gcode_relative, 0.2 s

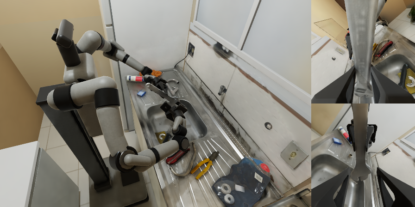R 415 -68 214, 8 99 -9, 70 1 71, 54. L 395 2 223, 10 -99 -13, -71 2 -70, 28. Camera 127 -670 854, 22 68 -70, 95 -30 0

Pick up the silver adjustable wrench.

T1 G91 G1 X0.0 Y0.0 Z0.0 A0.0 B0.0 C0.0 S54.7
T2 G91 G1 X0.2 Y1.1 Z-0.4 A0.3 B0.1 C0.1 S0.0
